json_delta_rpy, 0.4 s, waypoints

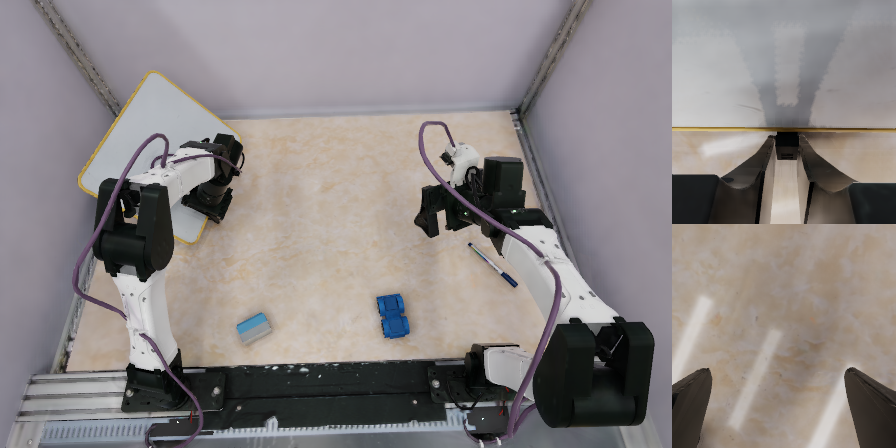R 326 -246 146, 67 41 -62, 41 -90 -15, 95. L 410 271 25, 12 47 -87, 97 -25 0, 13. Camera -115 -33 874, 50 0 -87, -3 -100 -2

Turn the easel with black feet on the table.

{"right": {"position": {"x": 0.0, "y": 0.0, "z": 0.1}}, "left": {"position": {"x": -6.3, "y": -0.5, "z": 0.7}, "rotation": {"roll": 1.1, "pitch": 0.5, "yaw": 5.1}, "grip": 0.55}}
